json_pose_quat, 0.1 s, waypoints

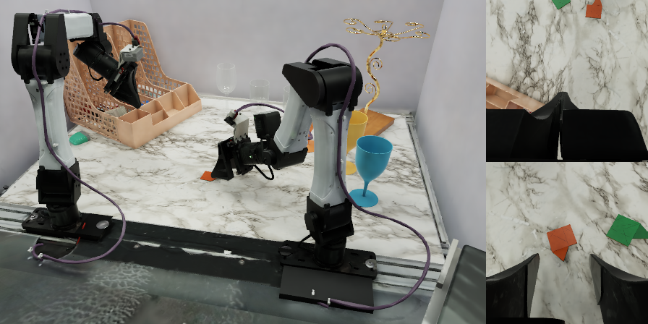R 256 -14 41, 33 87 -37, 91 -40 -14, 62. L 328 242 180, 2 -79 -61, -100 -1 -2, 0. Camera -641 -243 687, 81 16 -56, 19 -98 0
{"right": {"position": [0.256, -0.014, 0.041], "rotation": [0.352, -0.715, -0.419, -0.435], "gripper": 0.062}, "left": {"position": [0.328, 0.242, 0.180], "rotation": [0.304, 0.636, -0.634, 0.320], "gripper": 0.000}}

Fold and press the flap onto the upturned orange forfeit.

{"right": {"position": [0.244, -0.032, 0.036], "rotation": [0.262, -0.852, -0.300, -0.339], "gripper": 0.049}, "left": {"position": [0.327, 0.238, 0.189], "rotation": [0.305, 0.637, -0.632, 0.319]}}
